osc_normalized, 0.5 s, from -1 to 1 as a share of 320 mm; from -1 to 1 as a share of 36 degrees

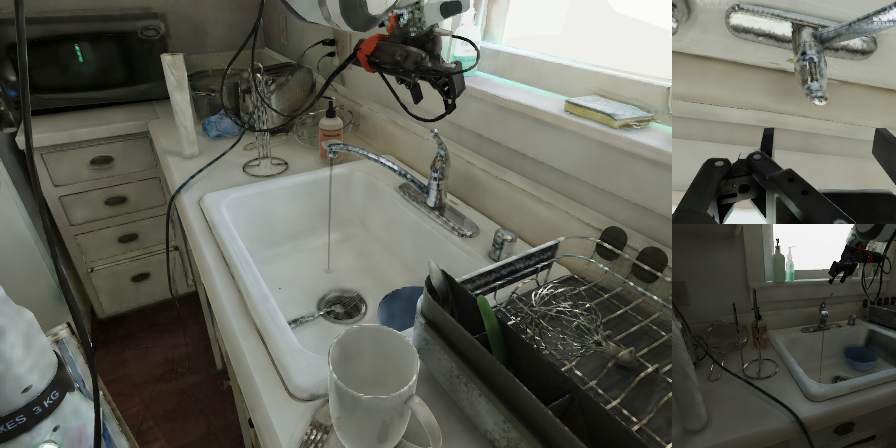R 738 -94 262, 48 -4 -88, 9 100 0, 71. Camera 64 -524 500, 58 60 -54, 72 -70 0

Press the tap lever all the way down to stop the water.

[0.085, 0.010, -0.096, 0.001, -0.083, 0.106, 0.97]
